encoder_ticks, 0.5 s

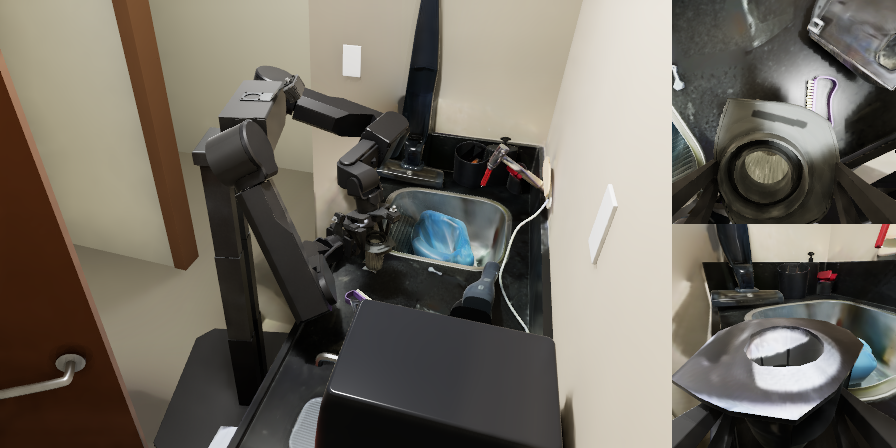R joints -28 20 105 -99 -40 -44 -21, 375 97 57, 62 78 -3, 78 -63 -1, 65. L joints 71 0 -99 113 68 71 -76, 422 -108 174, 19 -17 -97, -69 -72 -1, 83. Torso joints 0. Base. Camera 408 -1183 959, -7 82 -56, 100 8 0
1732,2277,3237,920,1595,1544,1808,65,2855,2052,925,3329,2822,2851,1183,83,0,0,0,2048

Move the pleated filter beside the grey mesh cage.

1740,2279,3222,933,1599,1556,1811,58,2934,1937,936,3419,2922,2637,1235,76,0,0,0,2048
